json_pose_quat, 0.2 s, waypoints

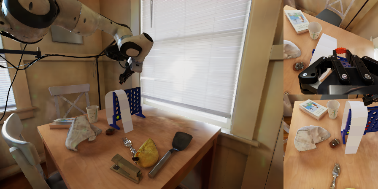R 741 232 308, 2 69 -73, 94 23 25, 30. Camera 174 -503 434, 70 68 -23, 70 -71 0
{"arm": {"position": [0.741, 0.232, 0.308], "rotation": [0.203, -0.536, -0.759, -0.310], "gripper": 0.030}}

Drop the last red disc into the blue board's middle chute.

{"arm": {"position": [0.777, 0.231, 0.292], "rotation": [0.236, -0.590, -0.713, -0.296], "gripper": 0.000}}
